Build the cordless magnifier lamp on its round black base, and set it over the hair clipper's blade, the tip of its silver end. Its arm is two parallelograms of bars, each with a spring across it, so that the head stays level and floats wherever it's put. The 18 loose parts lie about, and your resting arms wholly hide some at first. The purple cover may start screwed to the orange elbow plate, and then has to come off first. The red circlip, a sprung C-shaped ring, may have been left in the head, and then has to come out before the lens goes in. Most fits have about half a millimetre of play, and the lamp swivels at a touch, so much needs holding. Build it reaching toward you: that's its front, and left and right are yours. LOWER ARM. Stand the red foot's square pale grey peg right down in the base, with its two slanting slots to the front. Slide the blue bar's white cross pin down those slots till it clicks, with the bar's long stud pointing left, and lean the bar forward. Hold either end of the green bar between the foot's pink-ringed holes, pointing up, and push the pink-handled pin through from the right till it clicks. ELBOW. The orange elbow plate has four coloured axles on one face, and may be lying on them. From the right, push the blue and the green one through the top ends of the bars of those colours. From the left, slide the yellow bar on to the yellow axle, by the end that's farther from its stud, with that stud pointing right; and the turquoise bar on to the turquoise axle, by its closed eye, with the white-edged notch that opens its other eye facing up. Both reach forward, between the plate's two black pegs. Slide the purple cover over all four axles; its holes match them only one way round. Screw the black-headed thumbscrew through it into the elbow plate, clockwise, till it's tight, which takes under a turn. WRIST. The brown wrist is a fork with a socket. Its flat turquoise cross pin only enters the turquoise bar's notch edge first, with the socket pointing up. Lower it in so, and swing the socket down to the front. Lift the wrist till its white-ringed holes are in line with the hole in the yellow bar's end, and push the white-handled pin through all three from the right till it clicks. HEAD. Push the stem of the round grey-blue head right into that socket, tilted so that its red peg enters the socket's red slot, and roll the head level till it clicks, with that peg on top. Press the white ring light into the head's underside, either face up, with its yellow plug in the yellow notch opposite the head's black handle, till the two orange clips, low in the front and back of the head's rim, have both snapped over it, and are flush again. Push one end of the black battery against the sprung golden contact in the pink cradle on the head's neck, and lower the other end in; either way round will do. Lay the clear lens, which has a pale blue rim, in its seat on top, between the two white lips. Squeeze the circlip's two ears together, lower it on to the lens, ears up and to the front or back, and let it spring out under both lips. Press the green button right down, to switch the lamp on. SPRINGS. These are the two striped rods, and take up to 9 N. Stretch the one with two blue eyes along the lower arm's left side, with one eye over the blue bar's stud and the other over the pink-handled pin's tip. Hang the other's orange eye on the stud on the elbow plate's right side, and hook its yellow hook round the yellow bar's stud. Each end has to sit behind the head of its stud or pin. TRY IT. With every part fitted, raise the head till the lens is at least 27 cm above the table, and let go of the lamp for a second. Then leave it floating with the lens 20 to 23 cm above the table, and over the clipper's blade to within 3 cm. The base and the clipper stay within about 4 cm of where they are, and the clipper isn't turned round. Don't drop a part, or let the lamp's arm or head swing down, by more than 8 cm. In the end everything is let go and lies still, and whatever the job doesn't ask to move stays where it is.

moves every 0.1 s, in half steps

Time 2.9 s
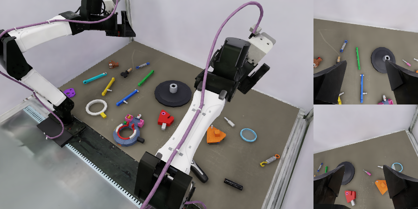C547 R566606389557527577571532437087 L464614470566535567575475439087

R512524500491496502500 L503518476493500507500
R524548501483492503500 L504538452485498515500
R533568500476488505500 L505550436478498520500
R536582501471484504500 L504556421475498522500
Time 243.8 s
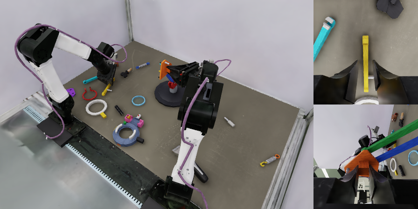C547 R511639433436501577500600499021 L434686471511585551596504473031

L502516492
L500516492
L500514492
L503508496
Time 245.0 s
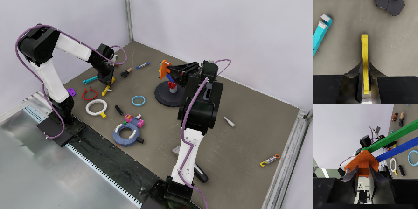C547 R511639433436501577500600499021 L434687470512586550596503472010

L498500500500500500492
L498500500500500500492
L500500500500500500492
L509460494
L519420488504502501492
L546394466507508497492
L575380454514512493492
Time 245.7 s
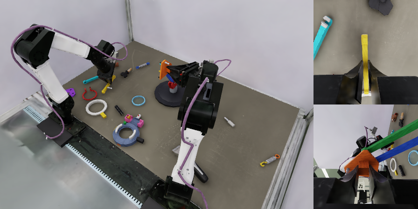C547 R511639433436501577500600499021 L440677467518584552594501466010

L579400443513512495492
L565426440509506498492
L551442449506500499492
L548440455509498498492
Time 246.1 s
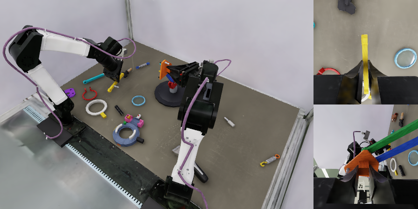C547 R511639433436501577500600499021 L450670458523583551591501458010

L553432458513500495492
L557428461516500493492
L557426461516500493492
L557426461516500491491
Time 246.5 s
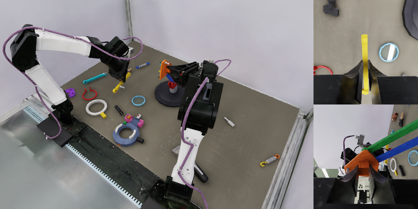C547 R511639433436501577500600499021 L460663450529580553587501452010

L555428462514500493491
L555432460514500493491
L557434461513500495491
L555442462513500497491
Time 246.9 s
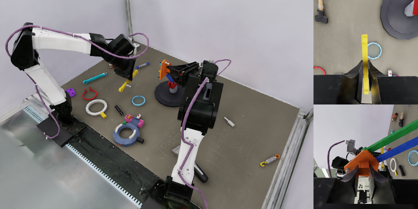C547 R511639433436501577500600499021 L470654442536576555584500446010

L555444460513500497491
L555442462513500497491
L553440462513500495491
L553442462513500495491
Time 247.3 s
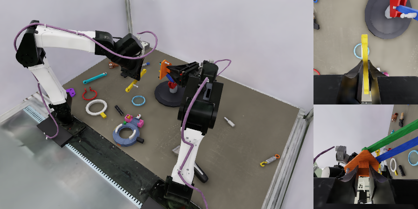C547 R511639433436501577500600499021 L480647434541573555581500441010

L546448466513500495491
L540454471513498497491
L531458478511496496492
L519466488511494498491
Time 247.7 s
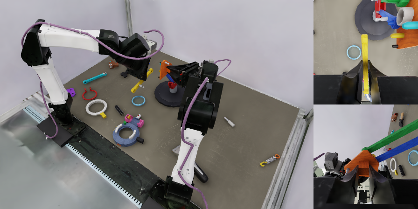C547 R511639433436501577500600499021 L487643428544570556578501438010

L514472491509494498491
L514476493509494498491
L516478491507494497492
L517478489507494497492
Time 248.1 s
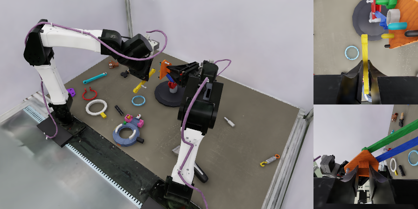C547 R511639433436501577500600499021 L489642426544569557578502437010

L516478491507492497491
L514478493507492497491
L514478493507492497491
L511478494507494497491
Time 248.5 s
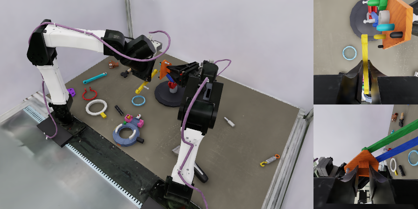C547 R511639433436501577500600499021 L492641424544569557578502437010

L507478497505494497491
L502480500505494497491
L500480502505492497491
L500482502505494497491
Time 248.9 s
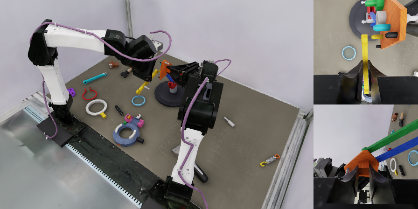C547 R511639433436501577500600499021 L492641424544569557578502437010

L500480502505494495491
L502484502505494497491
L500490502505496497491
L500492502
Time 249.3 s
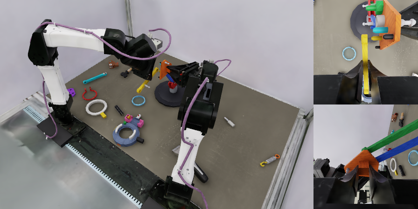C547 R511639433436501577500600499021 L492639424544567559579502439010

hold
hold
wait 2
L504504499502502500491
L509506498504502499491
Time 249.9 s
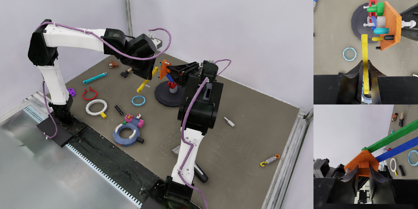C547 R511639433436501577500600499021 L492638424544567560580502440010

L509506498
L509506498
L506508501
L504510501
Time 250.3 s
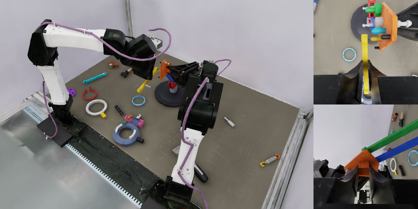C547 R511639433436501577500600499021 L493638424544566561580503439010

L504510501
L504510501
L504510501
L504508501
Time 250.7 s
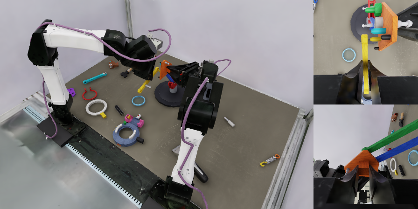C547 R511639433436501577500600499021 L493639424545565561580502440010

L502504500
hold
hold
hold
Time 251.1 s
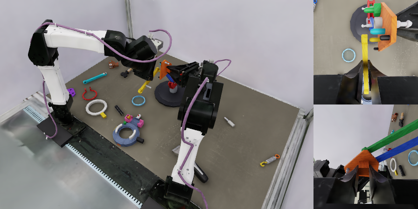C547 R511639433436501577500600499021 L493639424545565561579502439010

hold
L500502498
L502502498
L502502498
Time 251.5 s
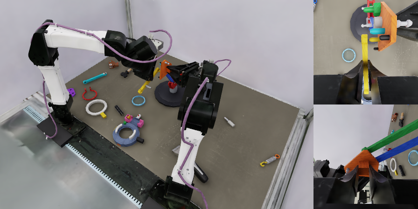C547 R511639433436501577500600499021 L493640424544566561579503439010

hold
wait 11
L503498496
L505498495
L507498493
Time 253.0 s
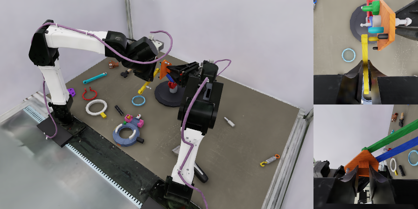C547 R511639433436501577500600499021 L494640423545565561579504439010

L509498494
L511498494
L509498494
L507498495
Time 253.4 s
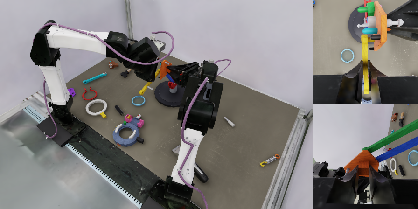C547 R511639433436501577500600499021 L495640422545565561578504438010

L503498496
hold
hold
hold
L503498496
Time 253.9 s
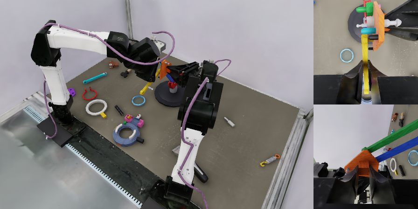C547 R511639433436501577500600499021 L496640422545565561579504438010

L505498495
L507498493
L510498492
L512498490
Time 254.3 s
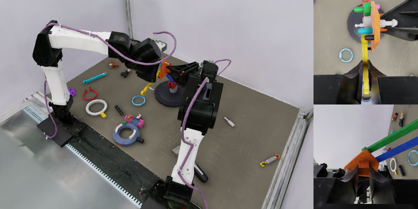C547 R511639433436501577500600499021 L497640421544566561579504439010

L515496489498500498491
L515496487497502495491
L510496490
L510496492
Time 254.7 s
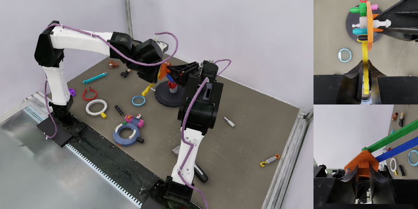C547 R511639433436501577500600499021 L498640420544566561579503439010

L508496491
L510496492
L508496491
L508496491
L507496493
L507496493
L507496493
L507496493
L507496493
L507496493
L507496493
L507496493
L507498493
L507498495
L507498495
L507496495
L507496495
L507496497
L507496497
L507496497
L507496497
L504496499
L504498499
L504498499
L504498499
L504498499
L504498499
L504498499
L504498499
L504498499
L504498499
L504498499
L504502501510500492492
L502508502519500486492
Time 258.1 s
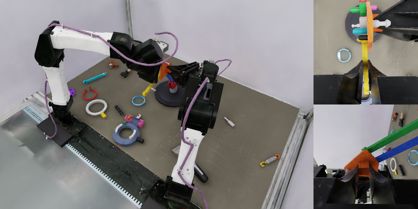C547 R512639433436501577500600499021 L498640420545564562579503439010

L501510504522500482492
R494500501 L498506502517500487492
R496500501 L498504502509500494492
R496500501 L496502501
